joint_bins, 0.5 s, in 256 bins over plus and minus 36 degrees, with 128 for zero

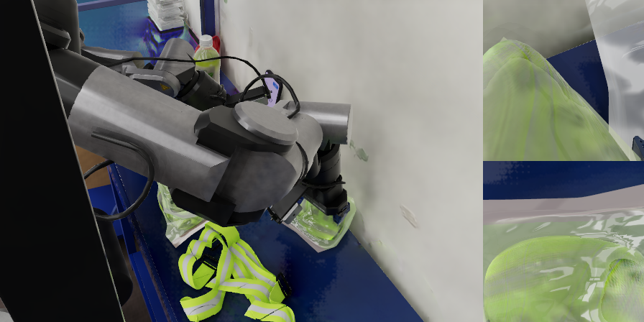R joints -62 -48 71 -77 116 -57 -56, 473 -178 37, 24 6 -97, -27 96 0, 65. L joints -18 22 -34 -101 -171 -56 -112, 440 68 38, 63 -26 -73, -38 -93 0, 86. Camera 37 -740 789, 31 68 -66, 91 -41 0

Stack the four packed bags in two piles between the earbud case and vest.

125 124 127 120 127 124 131 55 128 130 128 127 130 128 128 66
